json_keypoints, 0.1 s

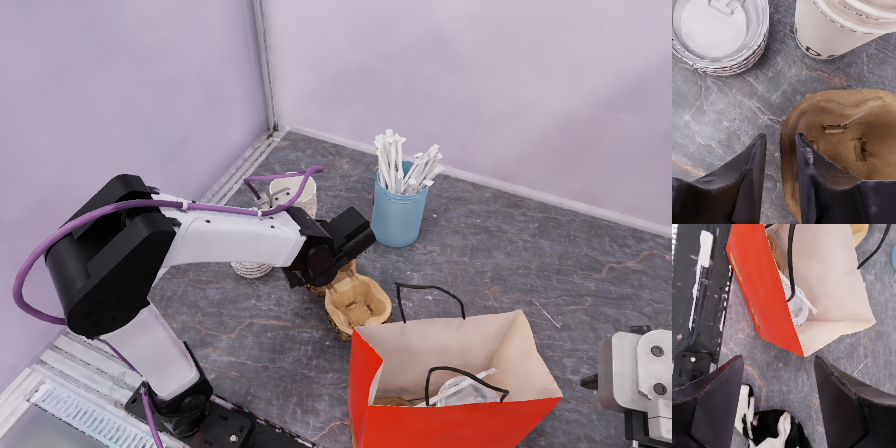R 83 -150 353, 7 73 -67, 94 17 29, 55. L 294 263 83, 50 59 -63, 81 -58 10, 22. Camera -119 -2 733, 61 27 -74, 41 -91 0
{"right": {"points": [74.5, -238.0, 433.5, 47.8, -156.3, 341.8, 118.8, -143.5, 363.3]}, "left": {"points": [233.4, 192.0, 159.4, 310.5, 250.4, 85.4, 276.6, 274.9, 81.3]}}

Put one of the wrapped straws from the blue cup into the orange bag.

{"right": {"points": [74.5, -238.1, 433.4, 47.2, -156.5, 341.5, 119.0, -143.5, 363.2]}, "left": {"points": [235.4, 191.1, 157.7, 304.2, 254.0, 81.5, 288.3, 265.9, 79.6]}}
